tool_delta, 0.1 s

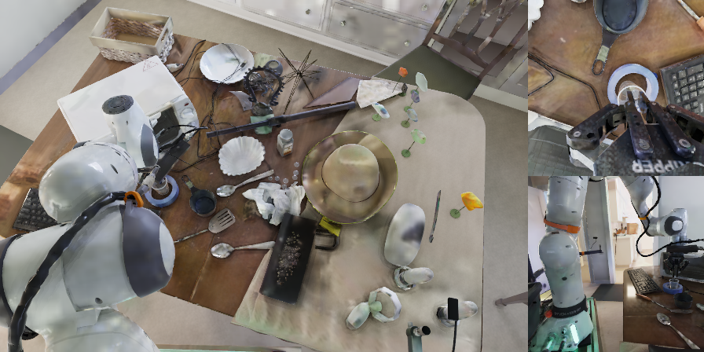R -322 936 473, 1 100 -3, -52 -3 -86, 15. Camera 1038, 0 89 46, 100 0 0

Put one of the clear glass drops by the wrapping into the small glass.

R488499512503498501485
